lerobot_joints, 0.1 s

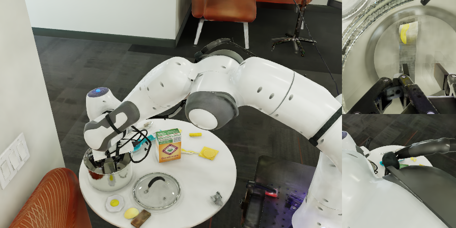R joints 3 68 -16 -72 20 137 29, 719 -104 31, 0 0 -100, 74 67 0, 42. Camera 188 701 973, 27 -76 -59, -94 -33 0
{"j1.pos": 3.2, "j2.pos": 68.1, "j3.pos": -15.7, "j4.pos": -72.0, "j5.pos": 20.1, "j6.pos": 137.4, "j7.pos": 29.0, "grip.pos": 48}

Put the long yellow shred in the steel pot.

{"j1.pos": 3.4, "j2.pos": 67.8, "j3.pos": -15.8, "j4.pos": -72.3, "j5.pos": 20.1, "j6.pos": 137.3, "j7.pos": 29.1, "grip.pos": 47}
